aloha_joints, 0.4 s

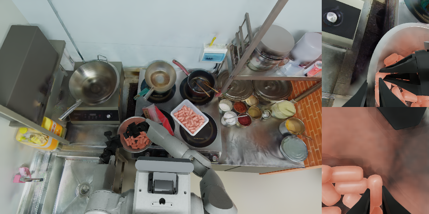R joints -28 -7 61 73 25 3 54, 448 267 30, -12 71 -69, 77 51 39, 14. L joints -34 15 8 -122 45 34 -13, 404 311 96, 80 -8 -60, 17 -92 35, 13. Camera 76 18 1408, 40 1 -92, 6 -100 2
[-0.593, 0.271, 0.139, -2.131, 0.791, 0.593, -0.221, 0.15, -0.496, -0.128, 1.073, 1.280, 0.433, 0.044, 0.942, 0.16]

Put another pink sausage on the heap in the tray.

[-0.593, 0.272, 0.138, -2.130, 0.789, 0.595, -0.221, 0.09, -0.496, -0.118, 1.074, 1.267, 0.436, 0.044, 0.935, 0.05]
